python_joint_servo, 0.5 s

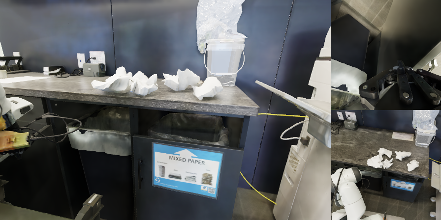R joints 37 49 7 -136 10 210 -12, 398 359 -184, 32 28 -90, -66 75 0, 0. Camera 35 -250 151, 93 21 -31, 23 -97 2
arm.servo_j([0.643, 0.857, 0.115, -2.369, 0.179, 3.673, -0.211])
arm.gripper.move(0.000)

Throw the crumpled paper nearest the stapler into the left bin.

arm.servo_j([0.328, 0.696, 0.047, -2.622, -0.285, 4.007, -0.330])
arm.gripper.move(0.059)
